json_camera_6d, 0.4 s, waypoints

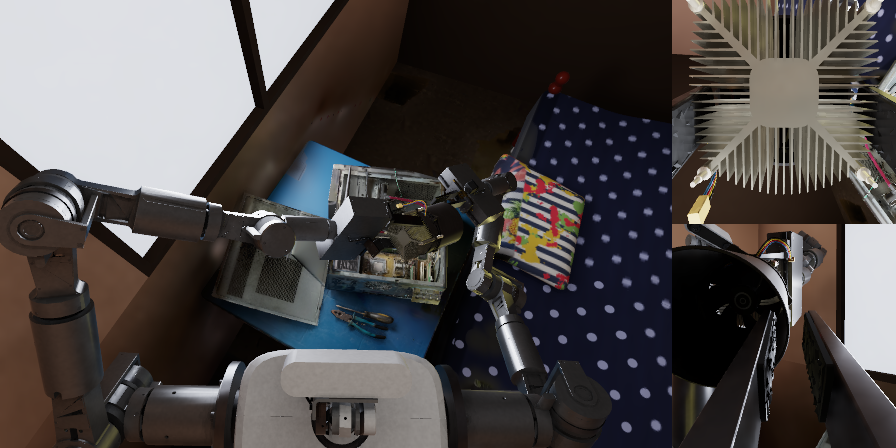R 247 -47 964, -78 23 -59, -50 -79 36, 15. L 148 19 864, 89 4 46, -40 55 73, 80. Camera 1339, 2 -42 -91
{"right": {"position": [0.247, -0.047, 0.964], "rotation": [0.382, -0.569, -0.729, -0.499, -0.790, 0.355], "gripper": 0.015}, "left": {"position": [0.148, 0.019, 0.864], "rotation": [0.218, 0.836, -0.503, -0.402, 0.547, 0.735], "gripper": 0.080}}

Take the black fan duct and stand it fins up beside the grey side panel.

{"right": {"position": [0.248, -0.047, 0.965], "rotation": [0.382, -0.569, -0.728, -0.498, -0.791, 0.356], "gripper": 0.013}, "left": {"position": [0.144, 0.019, 0.860], "rotation": [0.223, 0.834, -0.504, -0.393, 0.550, 0.736], "gripper": 0.039}}
